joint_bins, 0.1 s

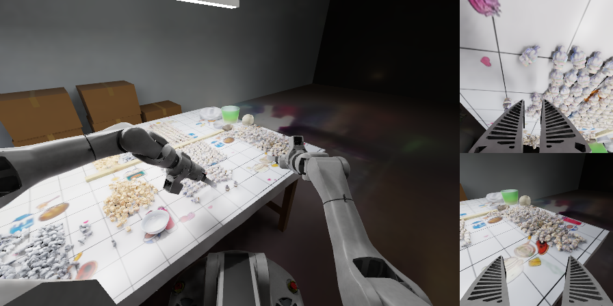R joints -68 1 0 -101 1 -55 0, 506 -220 93, 88 2 -47, 1 -100 -2, 119. L joints 25 57 70 -101 104 -48 -5, 384 116 46, 50 -40 -77, 63 78 0, 33. Base. Camera -240 25 558, 86 0 -51, 0 -100 0

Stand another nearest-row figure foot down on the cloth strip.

128 128 128 128 128 128 128 254 128 126 129 130 130 129 128 69 128 128 128
